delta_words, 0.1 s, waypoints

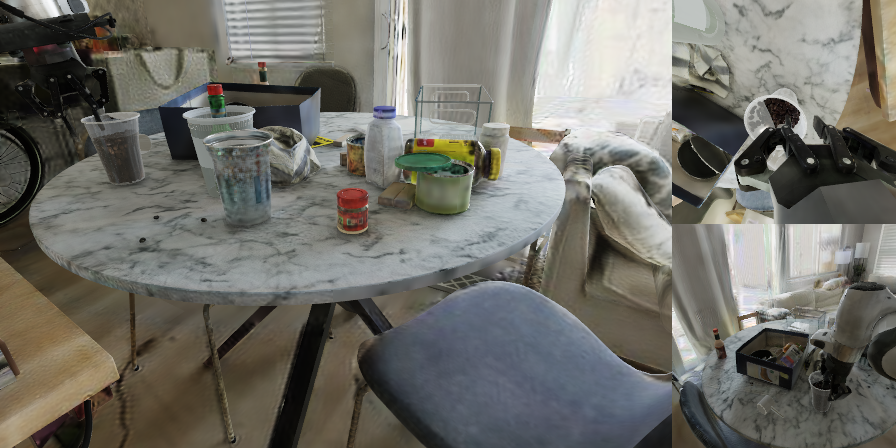R -457 144 709, 10 99 13, -88 15 -45, 40. Camera 253, -1 44 90, 100 3 0

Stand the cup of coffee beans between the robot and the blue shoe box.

R left 1 down 1 near 2 tipaway 0 close 1
